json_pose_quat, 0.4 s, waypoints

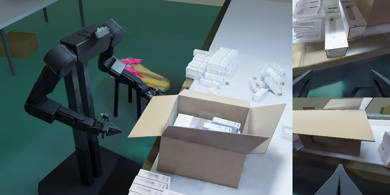R 350 -74 163, 90 42 -14, 42 -91 -1, 0. L 352 387 37, 82 0 -57, -2 -100 -3, 99. Base. Camera 1149 -1087 1266, -44 70 -56, 85 53 0
{"right": {"position": [0.350, -0.074, 0.163], "rotation": [0.145, -0.738, -0.163, -0.638], "gripper": 0.000}, "left": {"position": [0.352, 0.387, 0.037], "rotation": [0.008, -0.886, 0.013, -0.464], "gripper": 0.099}, "base": [0.000, 0.000, 0.000]}

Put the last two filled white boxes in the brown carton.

{"left": {"position": [0.357, 0.383, 0.035], "rotation": [0.004, -0.884, 0.007, -0.468], "gripper": 0.100}}
